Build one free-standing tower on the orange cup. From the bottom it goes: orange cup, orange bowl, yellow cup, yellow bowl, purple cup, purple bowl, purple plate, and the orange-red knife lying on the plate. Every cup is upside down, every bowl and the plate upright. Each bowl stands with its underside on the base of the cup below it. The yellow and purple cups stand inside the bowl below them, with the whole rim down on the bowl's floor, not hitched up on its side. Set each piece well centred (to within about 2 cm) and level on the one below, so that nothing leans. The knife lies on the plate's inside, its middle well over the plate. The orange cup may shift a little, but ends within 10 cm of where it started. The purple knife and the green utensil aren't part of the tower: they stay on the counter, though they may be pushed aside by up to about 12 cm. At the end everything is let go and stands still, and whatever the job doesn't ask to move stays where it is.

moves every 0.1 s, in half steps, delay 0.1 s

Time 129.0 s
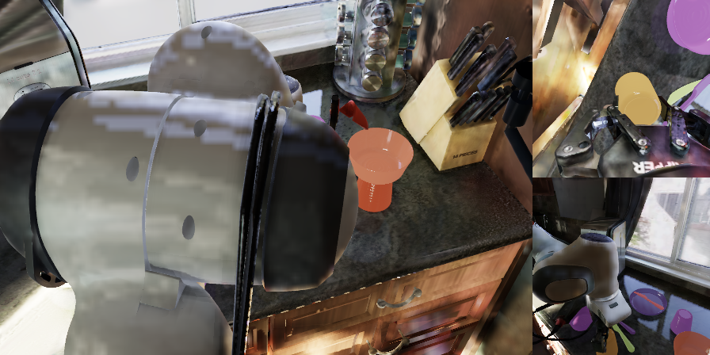C546 R504702402500600500427500568063e489564309

R501498498500500500460
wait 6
R502476501
R503454503
R517420514
R532394525
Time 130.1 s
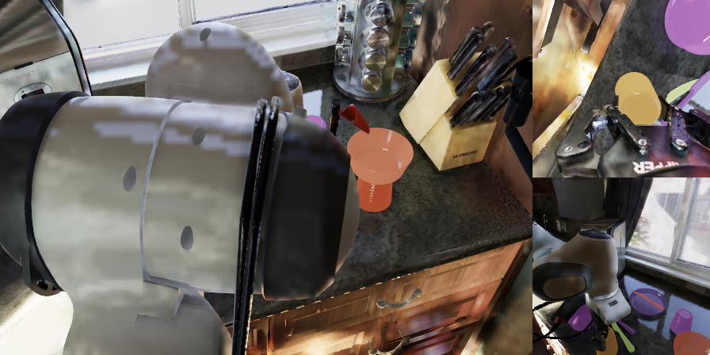C546 R504699402500600500427499568063e489564307

R549380538
R563380545
R570394549
R574408552
R571426554495498496490
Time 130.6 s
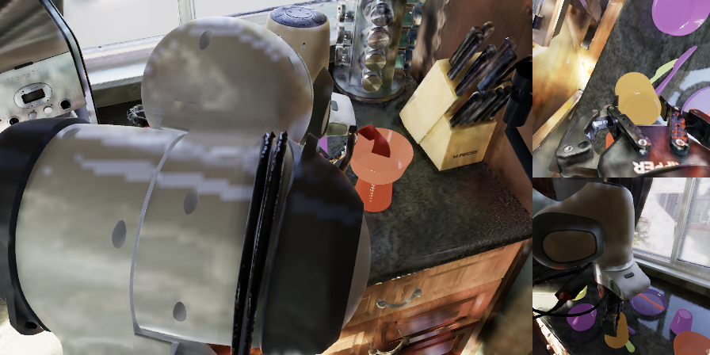C546 R511678409498600503427497569063e489564300

R571438556493498496490
R572450558493500496490
R575458563492500498490
R577466568492500498490
R578470571492500498490
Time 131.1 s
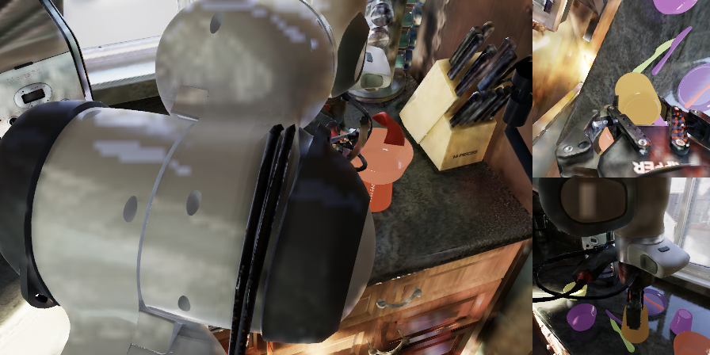C546 R523664417499600503427497568063e491564304

R580478573492500500490
R581484576492500500490
R580494578492500500490
R580500578492500500490
R574510571492500500490
